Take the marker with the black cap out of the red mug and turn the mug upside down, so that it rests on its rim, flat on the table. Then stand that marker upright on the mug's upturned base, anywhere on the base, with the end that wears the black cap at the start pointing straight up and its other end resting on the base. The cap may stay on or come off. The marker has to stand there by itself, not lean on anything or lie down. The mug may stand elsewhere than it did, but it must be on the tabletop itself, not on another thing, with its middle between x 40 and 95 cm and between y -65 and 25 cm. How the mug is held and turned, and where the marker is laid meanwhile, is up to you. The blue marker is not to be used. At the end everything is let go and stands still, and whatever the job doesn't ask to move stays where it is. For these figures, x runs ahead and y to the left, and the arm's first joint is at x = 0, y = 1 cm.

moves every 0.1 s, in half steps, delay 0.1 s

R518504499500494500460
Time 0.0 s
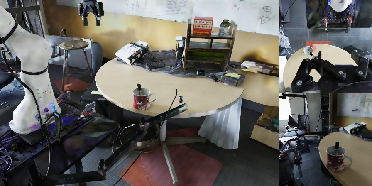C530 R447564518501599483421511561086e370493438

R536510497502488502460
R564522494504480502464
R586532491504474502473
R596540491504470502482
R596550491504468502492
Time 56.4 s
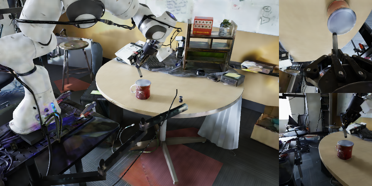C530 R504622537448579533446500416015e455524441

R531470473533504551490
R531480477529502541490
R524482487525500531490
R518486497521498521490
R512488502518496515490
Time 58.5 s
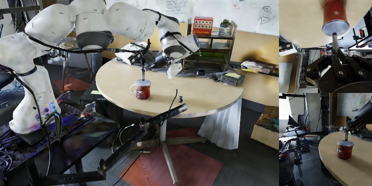C530 R510625531433559545444500417015e462540438

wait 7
R498504500
R498510500
R498514500
R498518500
R500522500
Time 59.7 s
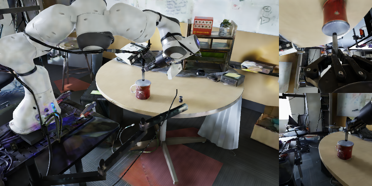C530 R509626530432558545444500417015e463541438

R502522500
R502524500
R504524502
R506526502
R506528502
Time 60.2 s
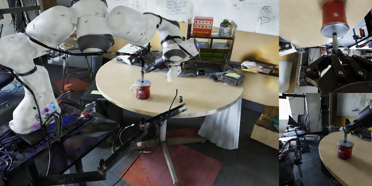C530 R509628530432557546444500417015e463542438

R508530504498500494490
R500500500500500500490
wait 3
R500500500500500500540
R500500500500500500540
R500500500500500500540
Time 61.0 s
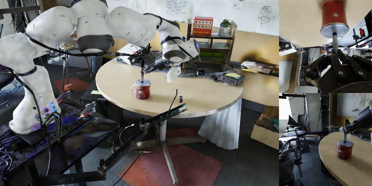C530 R509628530431556546444500417025e463542438

R500500500500500500540
R500500500500500500532
R500500500500500500523
R500500500500500500515
R500500500500500500506
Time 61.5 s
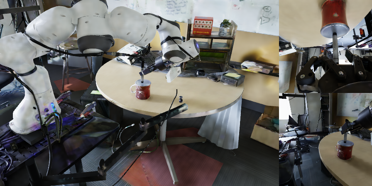C530 R509628530431556546444500417066e463542438

hold
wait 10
R508494494500500500507
R514488490500500500507
R531474479500500500512
R545460471500500500507
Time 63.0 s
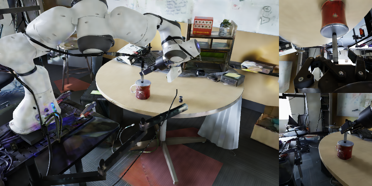C530 R510627528431556546444499417075e463542438

R557444466500500500510
R565432464
R567420468500500500506
R565412474
R554424486
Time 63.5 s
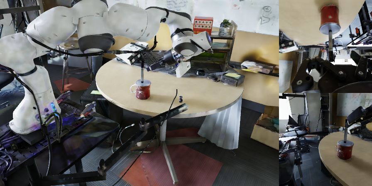C530 R521612518432557546444500417088e464542440

R544440493
R528466503
R516486510
R508498512
R506502512
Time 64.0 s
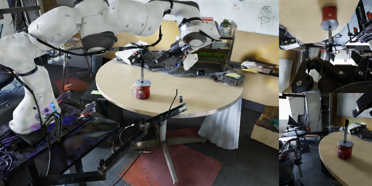C530 R525606517432557545445500417088e465543443

R504500512
R504498510
R504498510
R502500506
hold
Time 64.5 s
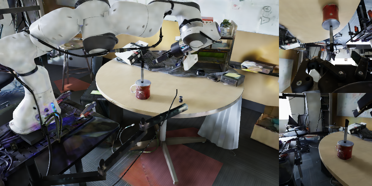C530 R526606519431556546444500417088e465544444

hold
R500502496
hold
hold
hold
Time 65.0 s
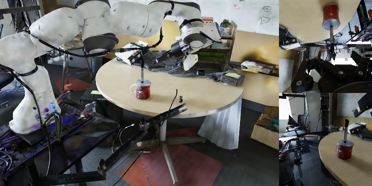C530 R526607518431556546444499417088e466544444

hold
hold
hold
hold
hold
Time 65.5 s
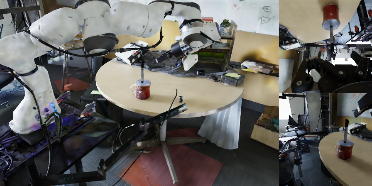C530 R526607518431556546444499417088e466544444

hold
hold
hold
hold
hold
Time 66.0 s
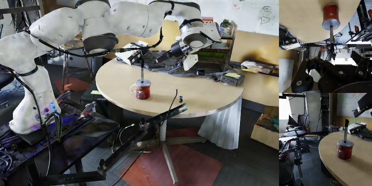C530 R526607518431556546444499417088e466544444

done
